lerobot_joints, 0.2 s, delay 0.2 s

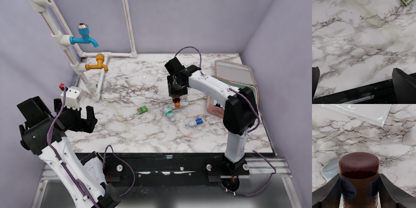R joints 34 113 93 -48 12 27, 369 -70 108, 41 5 -91, 9 -100 -1, 44. L joints 38 43 66 -77 39 41, 161 326 263, 74 -20 -64, -26 -97 1, 89. Camera -110 44 852, 49 -1 -87, -1 -100 0
{"right_j1.pos": 34.3, "right_j2.pos": 112.7, "right_j3.pos": 93.1, "right_j4.pos": -47.8, "right_j5.pos": 12.1, "right_j6.pos": 27.0, "right_grip.pos": 50, "left_j1.pos": 38.5, "left_j2.pos": 43.3, "left_j3.pos": 66.4, "left_j4.pos": -77.1, "left_j5.pos": 38.9, "left_j6.pos": 40.6, "left_grip.pos": 100}

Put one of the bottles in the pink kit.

{"right_j1.pos": 34.3, "right_j2.pos": 113.4, "right_j3.pos": 93.6, "right_j4.pos": -48.4, "right_j5.pos": 12.1, "right_j6.pos": 26.9, "right_grip.pos": 22, "left_j1.pos": 38.5, "left_j2.pos": 43.3, "left_j3.pos": 66.4, "left_j4.pos": -77.1, "left_j5.pos": 38.9, "left_j6.pos": 40.6, "left_grip.pos": 100}
